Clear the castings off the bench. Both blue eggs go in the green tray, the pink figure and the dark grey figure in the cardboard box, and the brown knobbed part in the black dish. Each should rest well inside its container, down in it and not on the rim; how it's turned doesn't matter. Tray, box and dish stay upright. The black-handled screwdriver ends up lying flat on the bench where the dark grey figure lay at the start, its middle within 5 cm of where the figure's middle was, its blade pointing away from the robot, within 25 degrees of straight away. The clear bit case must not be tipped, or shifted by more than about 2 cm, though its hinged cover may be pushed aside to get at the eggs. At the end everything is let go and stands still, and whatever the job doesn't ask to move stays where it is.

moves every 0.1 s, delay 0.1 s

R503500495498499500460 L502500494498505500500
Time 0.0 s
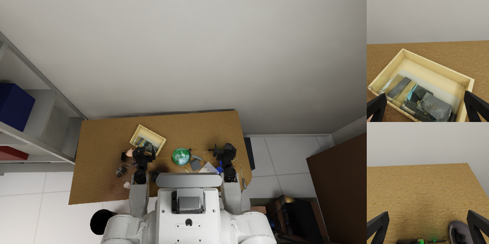C565 R566791348499535594600501501089e563781188 L443794345499538592600499502089e449781186

R507500490497499500460 L504501488495510500500
R509500485496498500472 L505501482493515501500
R513500482495498500492 L502502480492516502500
R512502481494497500500 L503502479492517503500
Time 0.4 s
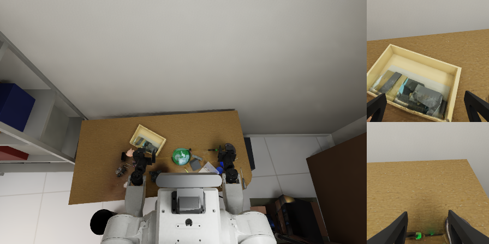C565 R569791344497540592600501503046e565780186 L446795340516546587599498483089e439778184

R512501481494497499500 L504502479493517503500
R512501481494497499500 L504502478493518504500
R512501481494498499500 L503502478492517504500
R512503481494498500500 L503502479493517505500
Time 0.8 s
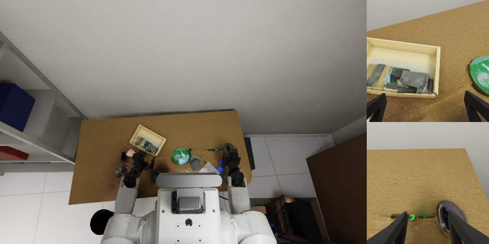C565 R574792337495548588600500506046e570777181 L449795331535556575591499459089e420773182

R510503481495497500500 L504502480493518505500
R512504481495497499500 L504505479493518505500
R511505481494497499500 L503505479494517506500
R511506482494497499500 L504505479494517506500
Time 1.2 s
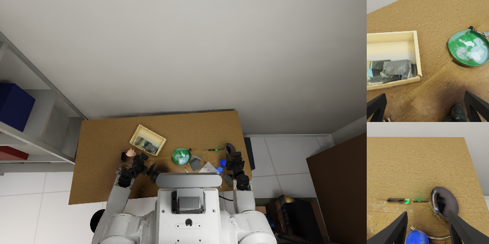C565 R578794331493554584600500509046e575774177 L452797323548564560579499438089e401765185

R510507483494497500500 L505506479494518506500e452474517
R510509483494498500500 L504508480495518507500e453473520
R510510484494498499500 L503509480495519508500e455473523
R508512485494497499500e518489491 L503511480495519508500
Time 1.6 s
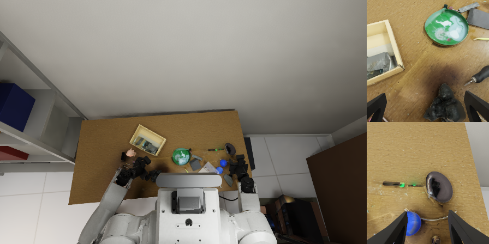C565 R582797325491561579599500511046e580770174 L455799314555573541561499421089e385756191

R508513486495497499500 L501512483496518508500
R508515487494497499500 L499513487497518508500
R507518488494498499500 L499516489497517509500
R505517491494498500500 L498516493498516508500
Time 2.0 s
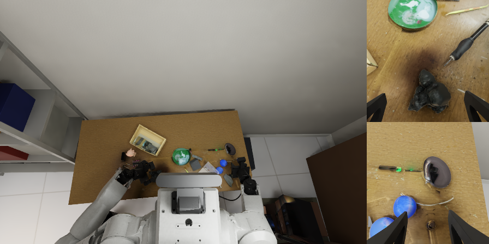C565 R585803320489566574599500515046e585768172 L457805306555580522538499408089e373748201

R504515493495498500500 L497513498499513506500
R503512495496498500500 L496510501500510506500
R502507497 L497506503500506504500
R501506498498499500500 L498505503500505502500
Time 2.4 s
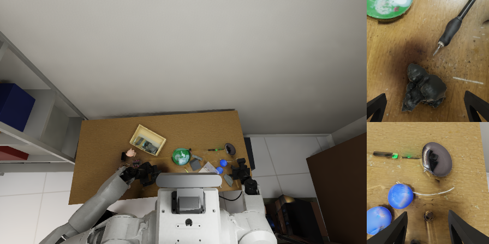C565 R587808318489570570599500516046e588767172 L458809304552584512524499403089e367745209

R500506498 L497507502500505503500
R501507499498498499500 L497508501500506504500
R500507499 L498507502500506503500
R501506499498498500500 L497507504500506503500
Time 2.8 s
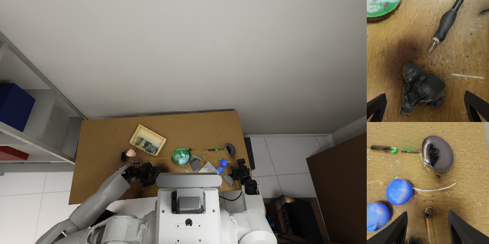C565 R587811318488572568598500517046e589767172 L458812303550586507516499401089e366745213

R501505499 L497506503500504503500
R500502500 L497502504
L498500503
L498501501
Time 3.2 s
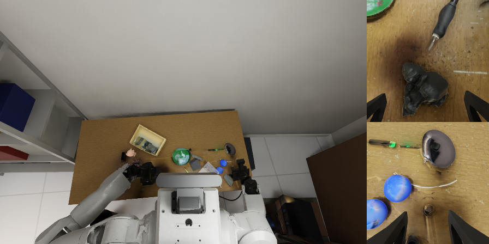C565 R587812317488573567598500518046e590767172 L457813304549587506512500401089e366745216

L498502501
hold
hold
hold
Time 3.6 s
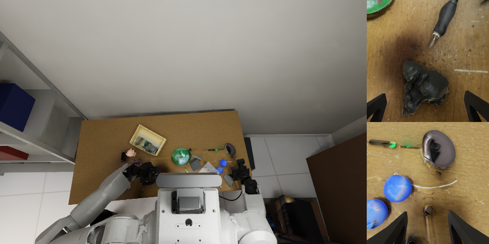C565 R587812317487573567598500518046e590767173 L457814304548587506512500401089e366746216

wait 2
R500511504 L502512500
R500522507 L504523499
R500527509 L505528500
R501525508 L507526502
R501518507 L506519504
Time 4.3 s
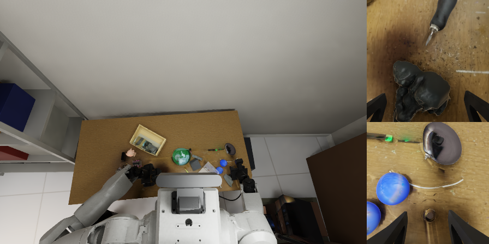C565 R586821320486573567598501519046e590769175 L458824303548588504511499401089e369749216

R501514505 L504513504
R501507503500501499494 L502505502501500499494
R501502501500501499494 L501502501501500499494
R500500500500500500488 L500500500500500500488
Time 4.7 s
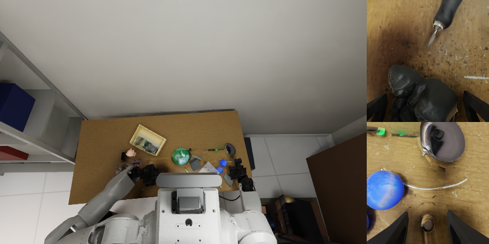C565 R587825321487573567598500518040e590770177 L459827304548587505511500401083e371752216

R500500500500500500488 L500500500500500500488
R500500500500500500488 L500500501500500500488
R499500500500500500488 L500500500500499500488
R500500500500500500488 L500500500500499500494
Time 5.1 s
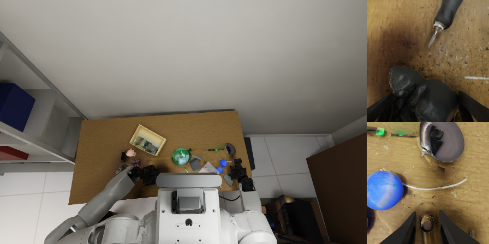C565 R587825321487573567598500518021e590770177 L459827304548587505511500401075e371752216

R500500500500500500489 L500500500500500500494
R500500500500500500491 L501500500500500500494
R500500500500500500492 L500500500500500500504
R500500500500500500493
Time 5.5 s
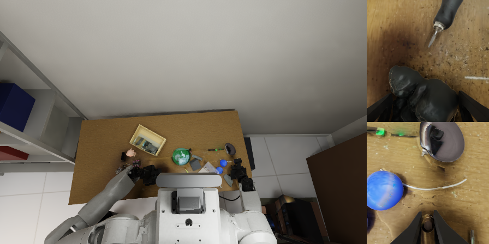C565 R587825321487573567598500518013e590770177 L459827304548587505511500401075e371752216

R500500500500500500495
R500500500500500500504
R500494500 L500493500
R500487500 L500487500
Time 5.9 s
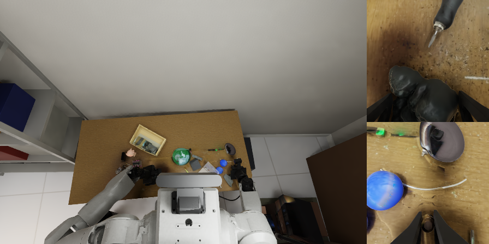C565 R587825321487573567598500518013e590770177 L459827304548588505512500401075e371751216

R499476500 L501476500
R501469500 L501467500
R500479499 L500477500
R499493499 L500492499
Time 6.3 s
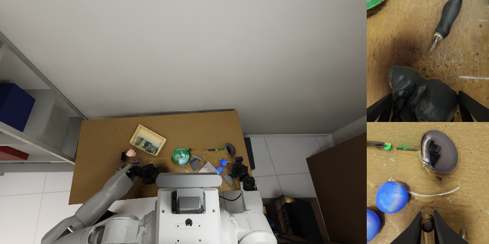C565 R587814322488572568598499518013e590770177 L459817305548587507512501401075e369749216

R500502498 L500500497
R500503497 L501500497
R500502498
R500502498
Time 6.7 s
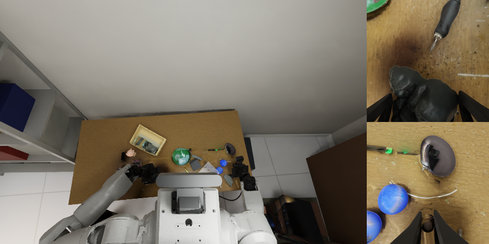C565 R587814322488573568598499518013e590770177 L459817304548588506512501401075e368748216

R500501498
hold
hold
hold
hold
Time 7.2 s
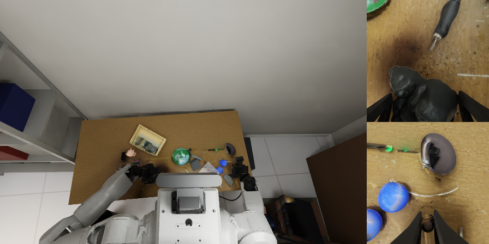C565 R587814322488573567598499518013e591769177 L459817304548588506512500401075e368748217

R500495501 L499491504
R500490501 L498483507
R500487507 L495484519499500501500
R501485513 L489488532
R502489519 L486493541500499501500
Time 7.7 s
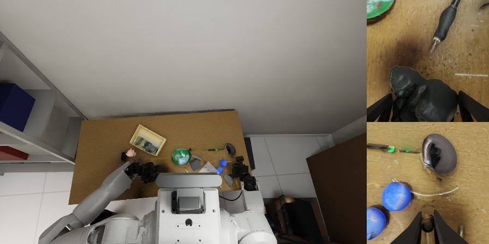C565 R586812322487574566598500518013e591770178 L457813308548588502510497401075e367748221

R502490523 L485497540500499501500
R503494523e513508521 L488498538499500501500
R503497522e514506521 L490499537
R503498521 L489498539500500501500
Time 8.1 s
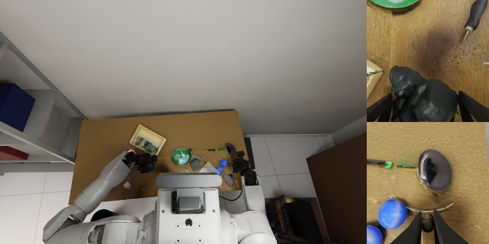C565 R587810330487574567598500519013e594773185 L452813322547588500511494401075e369751231

R504498522 L487498539500499502500
R502499522 L486497540
R502500522 L488497539500500501500
R503501522e513504521 L488498538
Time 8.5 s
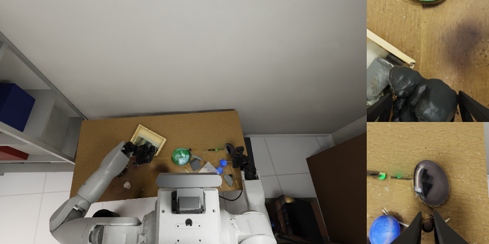C565 R588810338487574567598500519013e597776193 L446813335545589498512493401075e372753241

R503501522e515502521 L488497540499499501500
R504503520 L488497539
R504504520 L488496540500500501500
R502507519 L489497538500500501500
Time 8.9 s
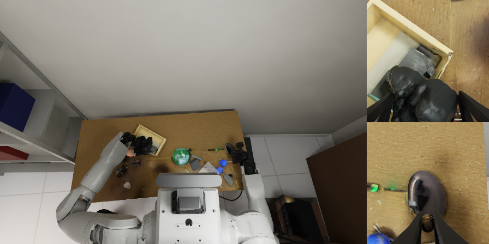C565 R589812345487574566598500519013e601777200 L441813349544590496512490401075e375755252

R501509518e509502516 L488498538500500501500
R502512514e510500513 L488498538499500501500
R503513511 L488498539
R503513507 L490501537500499501500
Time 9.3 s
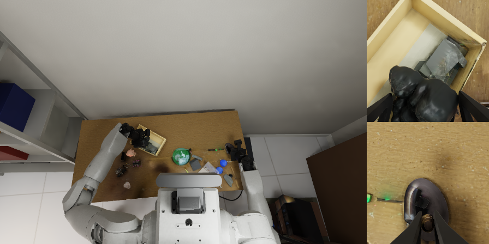C565 R589818349487574566598501519013e603778204 L436813362543590494512488401075e379756262

R501510505 L492504531500500501500
R499507503e508497503 L494505522
R500504503e510496503 L498509512500500501500
R502503503 L499512505e501498506
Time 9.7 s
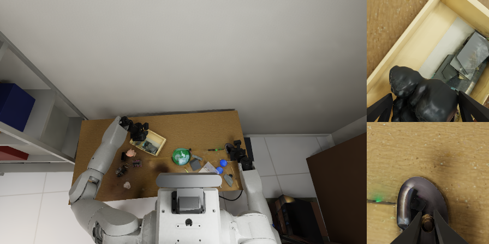C565 R588822350486574566598501519013e604778205 L433815371542591494512488402075e383757270

R503502503 L500513502e500498504
R501502502 L498510502
R501500503 L497506504
R501499503e510496503 L498503503
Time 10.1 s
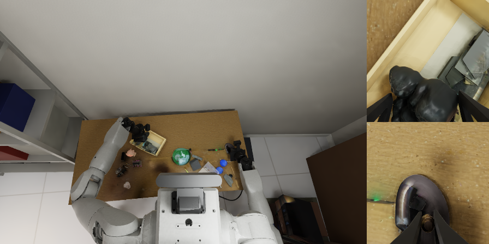C565 R589823350487574566598501519013e606777206 L434821371541591492512487402075e384757271

R501500503e512495503 L499503503
R501500502 L499505502
R502501502 L499507502
R501501502 L500507501
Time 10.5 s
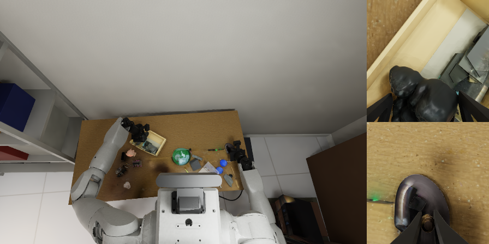C565 R589824350487574566598500519013e608775206 L433822371542591493512487402075e385757271

R500501502501500500520 L500504501500500500515
R500500502501500500520e506498502 L500502501500500500515
R501499502500501500514e506498502 L500501501500500500511
R501498502
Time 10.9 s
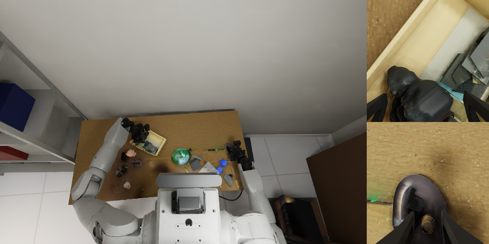C565 R589825350487574566598501519032e609775206 L433823372542591493512487402088e385758271

R501498502
R500499502
R500499501
hold
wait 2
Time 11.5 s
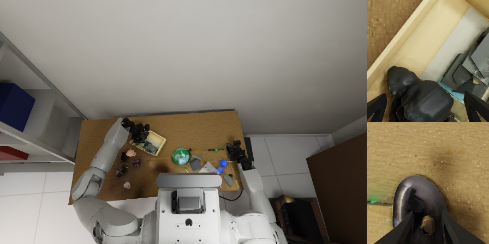C565 R589824350487573567598500518032e610775207 L433823372542591493512487402089e385758271

hold
R500490502502500500500 L500496500
R500479505505500500500 L500492500
R495473511506500501500 L499488500
R491472516507499502500e505500509 L500484500
R484479522506499502540e504503517 L499483501
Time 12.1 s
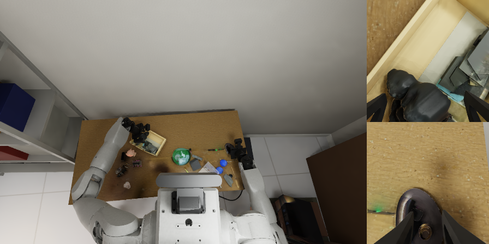C565 R588816354487569572598500518032e610775209 L434820371542591493511487402089e385757271

R480483528505499501540 L498483501
R478487531503499500526 L499483501500500500494
R477491531502498500507 L500483500500500500494
R473495527499493500500 L499483500501499500500
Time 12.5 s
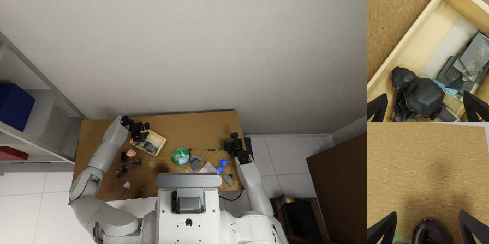C565 R579810365485565575598500520071e610777218 L434815372541591493511487402083e383755271

R473495524498488500500 L499483499501498499500e488489499
R477495520497484499500e535484540 L497485497501497499500e486489495
R484495516496482497500e543476541 L492485496501496500500
R488495511495480495500e545471541 L492487494501496500500
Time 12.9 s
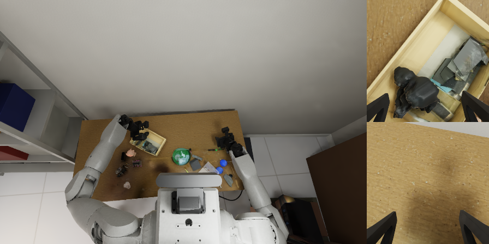C565 R566811371469568566591502541071e616775232 L433808371543590496515488402083e379752270

R490494510496480495500 L493491489501496500500
R490493507497481495500 L492495487501496500500
R490496503497482495500 L492496485500496499500
R489497500497482496500 L491497486500496499500
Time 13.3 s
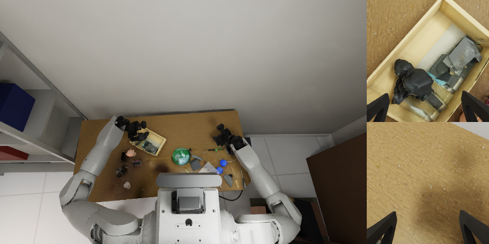C565 R559810371456575550576501565071e629765246 L431805368543590500520490403083e375750264

R491496499497482496500e523472531 L491497486501496500500
R495495500498482495500e522471531 L491499486501496500500
R497494500499480494500 L491500485501496500500
R498493500499480494500 L491500485500496500500
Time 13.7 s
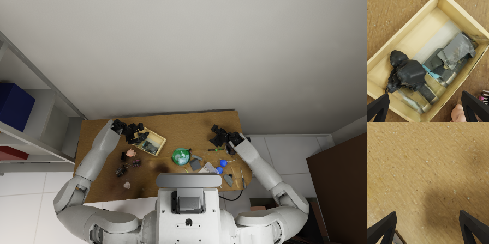C565 R553811368448579532555502583071e635756257 L427804364544590505526492404083e371749258

R497493500499482495500 L491500484500497499500
R496495497500482495500 L491500485501497499500
R495497494500481495500 L491501485501496500500
R496497491499481496500 L492502484500496500500
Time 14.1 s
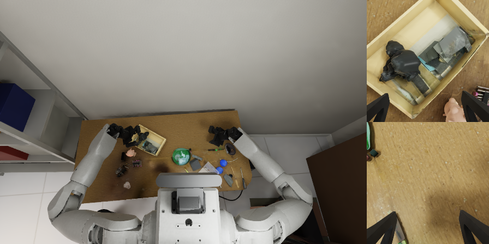C565 R550810364447583516530501596071e638750266 L424803359544589509531494405083e368747251

R498496491500481496500 L493502484500497500500
R502497490501481496500 L492501485500497500500
R504498488501481496500 L491501485500496500500
R507500485501481496500 L491501485501496500500
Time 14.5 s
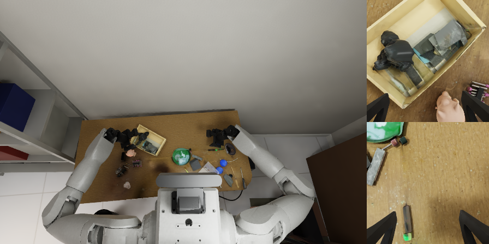C565 R549810359449586501501500600071e639745271 L421803355544589512536495407083e365745244

R509500483501481496500 L492502484501496499500
R512500481501481496500 L493503483500497499500
R513500480501481496500 L492503483500497500500
R516501477501481496500 L492502484500496500500
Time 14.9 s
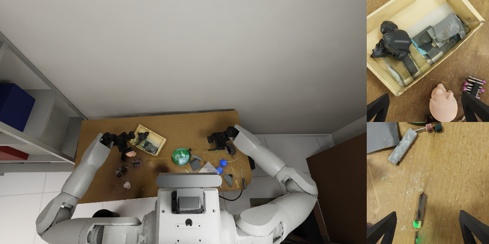C565 R553811351456589488474500597071e642741272 L417803350544588517541497409083e363742238

R518501475501481497500 L493502485500496500500
R522503472501480497500 L493504484500497500500
R524504472502480496500 L493504484500497500500
R523503474502483497500 L494505485500497500500
